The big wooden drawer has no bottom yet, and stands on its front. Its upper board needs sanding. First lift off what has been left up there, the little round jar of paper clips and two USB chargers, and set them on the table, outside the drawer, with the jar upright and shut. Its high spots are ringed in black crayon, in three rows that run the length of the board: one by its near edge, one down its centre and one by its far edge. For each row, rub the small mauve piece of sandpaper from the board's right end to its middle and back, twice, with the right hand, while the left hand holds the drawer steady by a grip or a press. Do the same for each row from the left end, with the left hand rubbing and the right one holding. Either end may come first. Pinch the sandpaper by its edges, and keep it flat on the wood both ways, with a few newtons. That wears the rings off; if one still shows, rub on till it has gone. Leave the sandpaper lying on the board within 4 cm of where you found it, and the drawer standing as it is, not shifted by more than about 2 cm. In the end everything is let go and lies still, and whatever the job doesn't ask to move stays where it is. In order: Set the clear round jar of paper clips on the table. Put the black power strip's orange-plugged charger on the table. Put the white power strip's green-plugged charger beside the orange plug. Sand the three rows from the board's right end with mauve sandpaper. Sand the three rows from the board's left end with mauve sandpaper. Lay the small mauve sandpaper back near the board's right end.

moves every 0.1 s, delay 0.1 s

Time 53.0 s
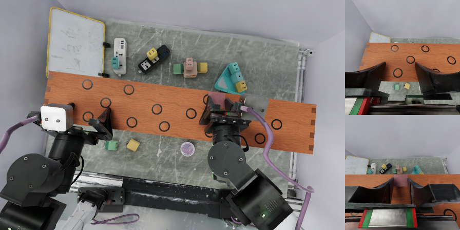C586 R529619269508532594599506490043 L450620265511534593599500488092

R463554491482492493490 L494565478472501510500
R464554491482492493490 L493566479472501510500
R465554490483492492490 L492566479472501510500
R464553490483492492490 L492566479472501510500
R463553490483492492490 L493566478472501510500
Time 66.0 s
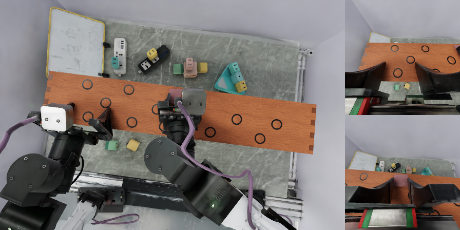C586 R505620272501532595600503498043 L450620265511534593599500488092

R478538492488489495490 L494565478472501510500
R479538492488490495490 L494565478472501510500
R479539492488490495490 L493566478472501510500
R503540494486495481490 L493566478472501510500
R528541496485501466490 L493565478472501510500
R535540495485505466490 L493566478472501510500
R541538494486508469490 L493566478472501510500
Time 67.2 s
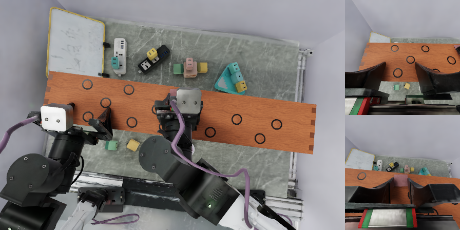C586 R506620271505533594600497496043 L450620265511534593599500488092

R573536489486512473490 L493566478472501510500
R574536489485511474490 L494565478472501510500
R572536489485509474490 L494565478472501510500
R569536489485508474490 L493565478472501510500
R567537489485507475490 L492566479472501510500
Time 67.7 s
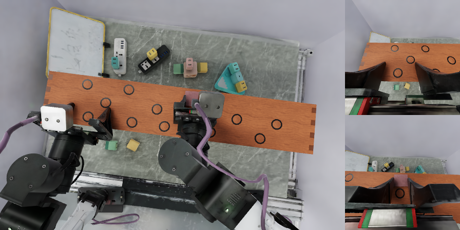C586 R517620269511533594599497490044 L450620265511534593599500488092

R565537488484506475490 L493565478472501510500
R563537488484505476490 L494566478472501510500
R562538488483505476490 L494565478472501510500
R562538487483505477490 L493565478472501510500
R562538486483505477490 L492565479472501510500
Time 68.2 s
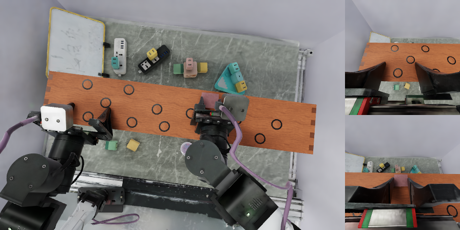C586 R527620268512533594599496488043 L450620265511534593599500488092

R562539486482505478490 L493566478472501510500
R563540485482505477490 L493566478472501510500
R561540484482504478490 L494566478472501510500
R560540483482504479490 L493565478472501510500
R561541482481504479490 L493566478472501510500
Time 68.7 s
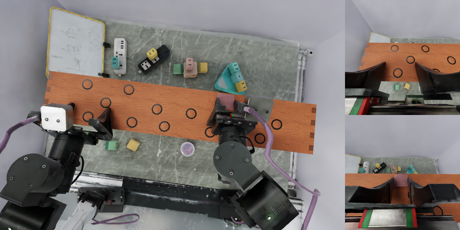C586 R538620267513533593599496488043 L450620265511534593599500488092

R561541482481504479490 L493566478472501510500
R559542481481504480490 L493566478472501510500
R558542480481504481490 L493565478472501510500
R557543480480504481490 L493566478472501510500
R556544480480504482490 L493566478472501510500
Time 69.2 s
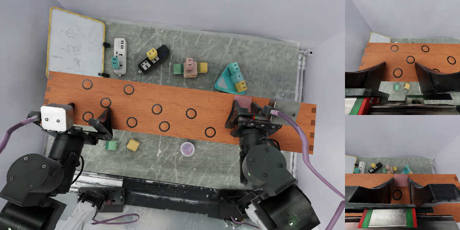C586 R549620266513534593599496487043 L450620265511534593599500488092

R556544479479504483490 L493566478472501510500
R555545479479504484490 L493566478472501510500
R555546478479505484490 L493566478472501510500
R553546478479504485490 L494565478472501510500
R553547477479504485490 L493565478472501510500
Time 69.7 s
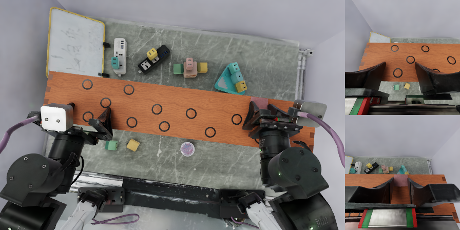C586 R560620265513534593599496487043 L450620265511534593599500488092

R553547477478505486490 L493565478472501510500
R550548477478504487490 L492565478472501510500
R549548477478504488490 L493565478472501510500
R548549477478504489490 L494565478472501510500
R548549476478504489490 L494566478472501510500
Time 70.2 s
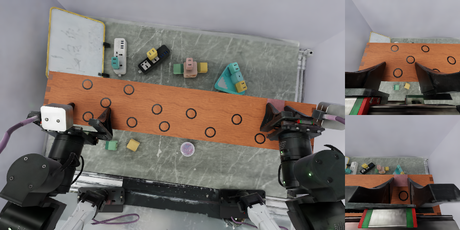C586 R571620263514534593599496486043 L450620265511534593599500488092

R547550476477504490490 L493565478472501510500
R546550476477504491490 L493565478472501510500
R545550477477504492490 L493566478472501510500
R544550477478504493490 L493565478472501510500
R544550476478504494490 L493565478472501510500
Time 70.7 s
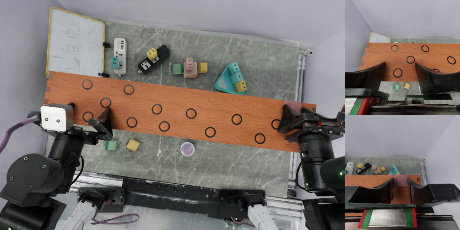C586 R582620262514534593599496486043 L450620265511534593599500488092

R536550477478504494490 L493565478472501510500
R527550478478505494490 L493565478472501510500
R519550479478504494490 L493566478472501510500
R518550478478505494490 L493566478472501510500
R518550479478505494490 L493565478472501510500
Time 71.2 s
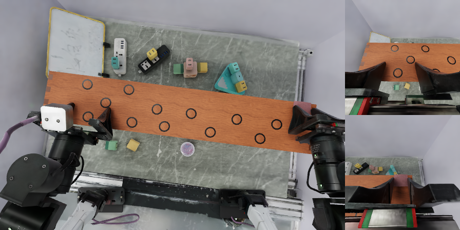C586 R586620262514534593599496487043 L450620265511534593599500488092

R518550479478505494490 L493566478472501510500
R518550479478505495490 L493566478472501510500
R518550478478505495490 L493566478472501510500
R509516486492502499490 L494565478472501510500
R500482494506498504490 L494565478472501510500
R499491480501499504490 L493565478472501510500
R498502465496500504490 L492565479472501510500
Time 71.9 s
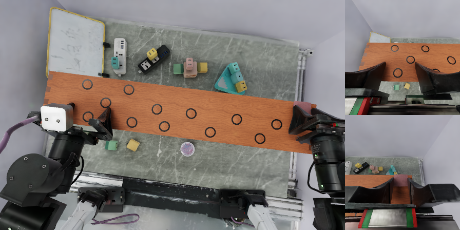C586 R586620262512534593599497488043 L450620265511534593599500488092

R498500458496501502490 L492565479472501510500
R499499455 L494566478472501510500
R500499468500501500490 L494565478472501510500
R502500481502501500490 L494565478472501510500
R504507490501501500490 L493565478472501510500
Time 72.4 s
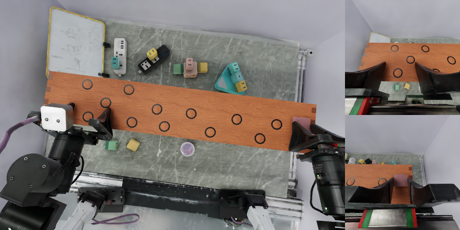C586 R584619250511536593599499489043 L450620265511534593599500488092

R505512493499501500490 L492565479472501510500
R505515493497501500490 L492566479472501510500
R504521492493501500490 L493566478472501510500
R504532489488501501490 L494565478472501510500
R504543486482502501490 L494565478472501510500
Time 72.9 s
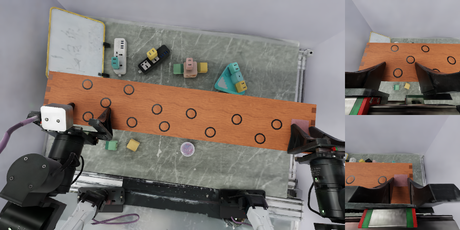C586 R584620250511535593599499489043 L450620265511534593599500488092

R503548484481501502490 L493566478472501510500
R503551482479501502490 L493566478472501510500
R503549481480501502490 L493565478472501510500
R503547481480501501490 L493566478472501510500
R503547481480502501490 L493565478472501510500
R503547481480502501490 L493565478472501510500
R503547481480502501490 L493565478472501510500
R503547481480501502490 L493566478472501510500
R504547481480502502490 L493566478472501510500
R503547481480501502490 L493565478472501510500
R494546482480499504490 L493566478472501510500
R485546482481496507490 L493566478472501510500
R478546483481496507490 L494565478472501510500
R472546484481495506490 L494566478472501510500
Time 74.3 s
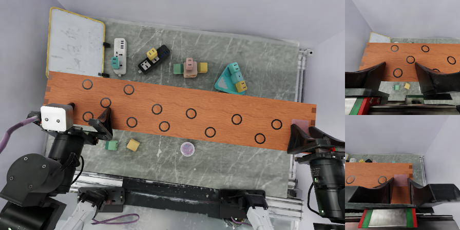C586 R584620250511534593599499489043 L450620265511534593599500488092

R465550484479495505490 L493566478472501510500
R465554483477495504490 L492566479472501510500
R468556483476497502490 L492566479472501510500
R470558484475497501490 L494566478472501510500
R468557485476495500490 L494565478472501510500
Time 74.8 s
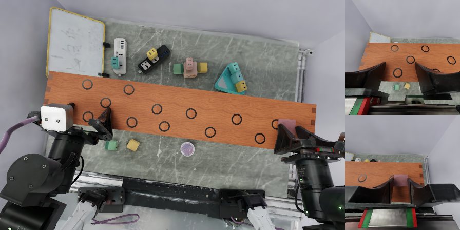C586 R573619251507534594600502492043 L450620265511534593599500488092

R469556487476496498490 L494566478472501510500
R471556487476496498490 L493565478472501510500
R470555488477496497490 L492565479472501510500
R472554488478496497490 L492565478472501510500
R470553488478496497490 L493565478472501510500
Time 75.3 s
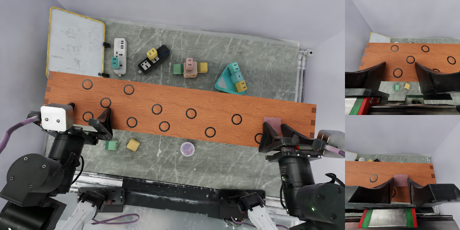C586 R564619252507533594600500492043 L450620265511534593599500488092

R469547491481497498490 L494566478472501510500
R470542493483498499490 L494565478472501510500
R472539493485499498490 L493565478472501510500
R470537494486498498490 L493565479472501510500
R467541493484497498490 L493565478472501510500
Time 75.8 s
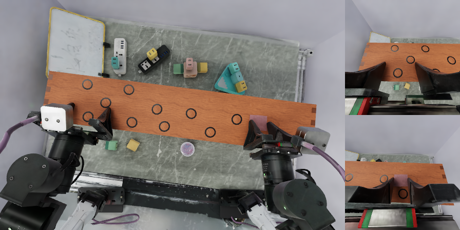C586 R555620253508533594600500492044 L450620265511534593599500488092

R464545492483496497490 L493565478472501510500
R464547492482495497490 L493566478472501510500
R464548492482495496490 L493565478472501510500
R464548492482493495490 L493566478472501510500
R466546492483494494490 L493566478472501510500
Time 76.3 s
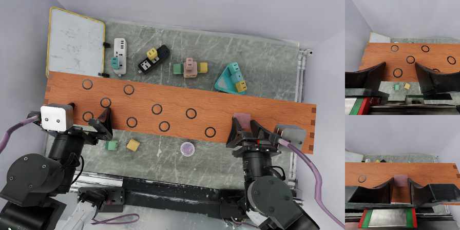C586 R544619255508533594600503491043 L450620265511534593599500488092

R468546492484494494490 L493566478472501510500
R467545491484493494490 L494566478472501510500
R466544492484493495490 L494565478472501510500
R464543492484493496490 L493566478472501510500
R465539493486494497490 L492566479472501510500
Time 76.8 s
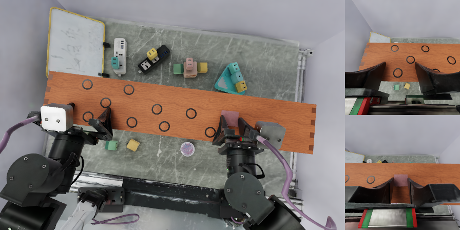C586 R536619257509533594600501491043 L450620265511534593599500488092

R469534493488496497490 L492565478472501510500
R471532493489496497490 L494565478472501510500
R469531494489496498490 L494566478472501510500
R467532494489496498490 L494566478472501510500
R467533494489495498490 L493566478472501510500
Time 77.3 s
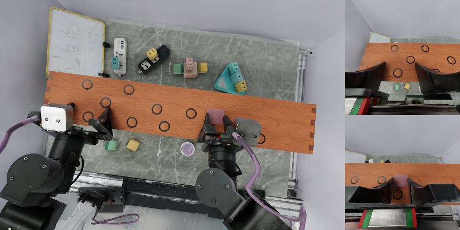C586 R527620258510533594599500489043 L450620265511534593599500488092

R465535494488494498490 L492565479472501510500
R464538493487494498490 L492566478472501510500
R461541493487493498490 L493565478472501510500
R460544492486492497490 L494566478472501510500
R460544492486492497490 L494565478472501510500
